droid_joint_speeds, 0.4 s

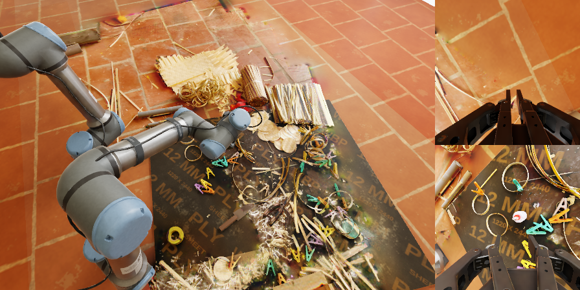R joints -66 -106 -97 -65 113 -16, 545 -14 170, -14 36 -92, 61 -70 -37, 48. L joints 30 -105 -80 -85 90 -121, -183 812 278, 0 0 -100, -86 50 0, 12. Camera 311 -507 1051, 23 47 -85, 89 -45 0

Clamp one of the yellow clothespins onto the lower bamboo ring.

[-0.01, 0.01, -0.01, 0.00, 0.01, -0.03, 0.46, 0.00, 0.00, 0.00, 0.00, 0.00, 0.00, 0.87]
